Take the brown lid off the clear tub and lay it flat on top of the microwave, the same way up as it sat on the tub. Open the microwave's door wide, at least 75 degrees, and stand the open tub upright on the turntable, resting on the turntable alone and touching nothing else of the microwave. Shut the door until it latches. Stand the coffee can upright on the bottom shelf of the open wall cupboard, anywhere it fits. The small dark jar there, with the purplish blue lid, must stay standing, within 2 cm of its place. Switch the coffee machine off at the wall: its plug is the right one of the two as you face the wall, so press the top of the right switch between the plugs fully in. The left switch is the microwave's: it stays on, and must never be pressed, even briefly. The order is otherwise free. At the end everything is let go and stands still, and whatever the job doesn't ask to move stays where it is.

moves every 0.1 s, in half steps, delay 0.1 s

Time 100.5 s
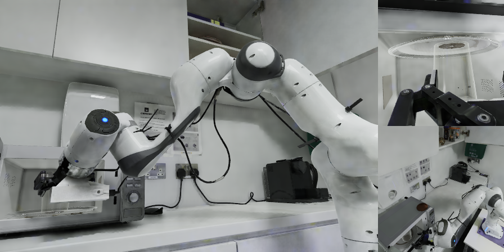C485 R402505425440544567425498433085e546428393

R568476460502498496495
R562478467502496496478
R553482471502496496478
R549484472502496496480
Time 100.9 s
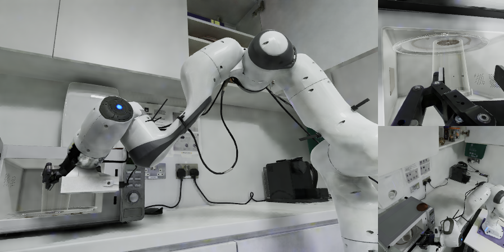C485 R410500416437544564428498430064e554421391

R544486472500496497490
R539490476
R535492480500496497500
R530494480
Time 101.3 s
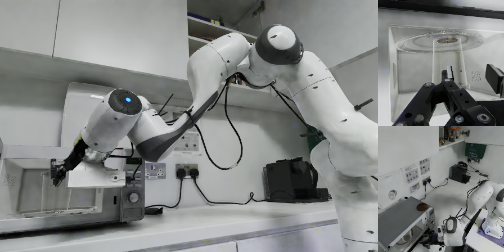C485 R414497413436545563430498429048e558418391

R529494482499496496500
R527494480499496496500
R526496481499496496500
R522498486
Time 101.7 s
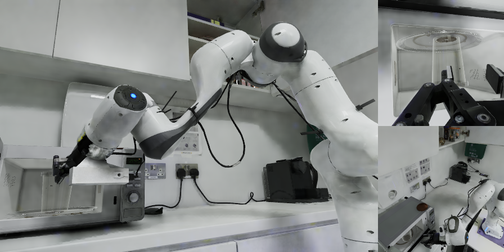C485 R416496411435545562430498428049e560417391

R519502489
R517504493
R514506492
R514506492
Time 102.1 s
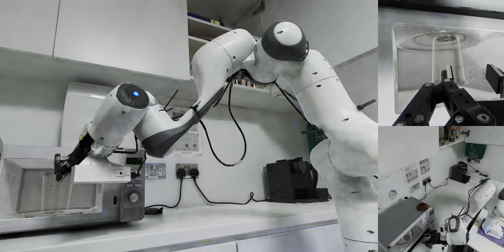C485 R417495411435545561431498428049e562416390

R512504493
R509502498
R506500501
R502500503
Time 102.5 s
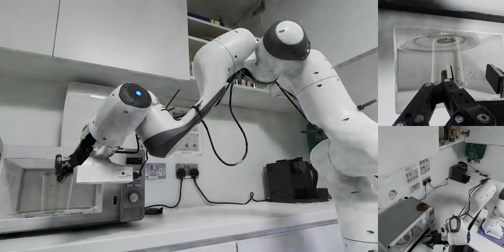C485 R418496409435545561432499427049e563415390

hold
hold
hold
hold
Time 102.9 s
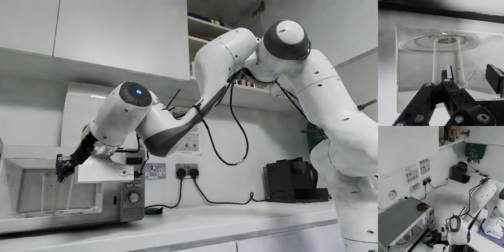C485 R419496410435546561431500427049e563415390

hold
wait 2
R498478464497486492492
R500456428494472485492
R502432402493462480486
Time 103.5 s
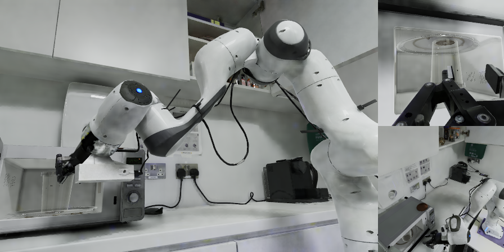C485 R418495407434549558434500425044e564415390

R506414394493458480492
R508414392493458478487
R509420394493456478493
R509426394494456475487
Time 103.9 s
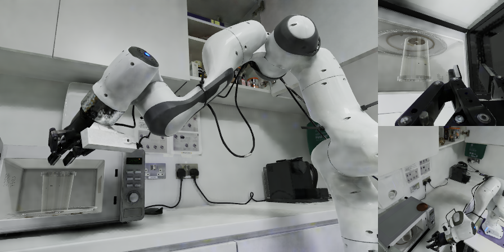C485 R419483390430559540452502412028e570412390

R508430395494456475492
R505430395494456475487
R501430393495456476492
R496432394495458476487
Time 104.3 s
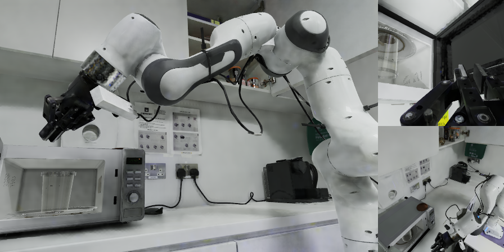C485 R420472372431570519475502403013e575410388

R495438395497460475493
R479454404498468477492
R461468412499474481500
R448486426499482486500
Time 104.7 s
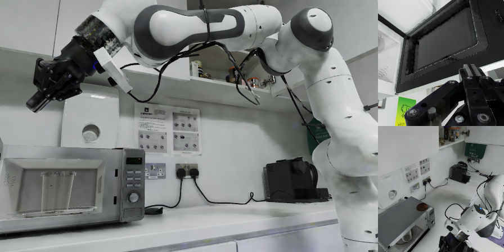C485 R421461356435576503496500400002e575410387

R430504432499486488500
R419514433500490490500
R412518428498492491500
R428516446500496493500
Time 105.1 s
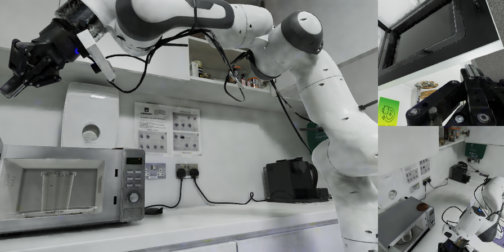C485 R414458346437578497504500400000e567413386

R425516446502498493500
R423514445504498495500
R417512437504496495500
R423532442504498495500
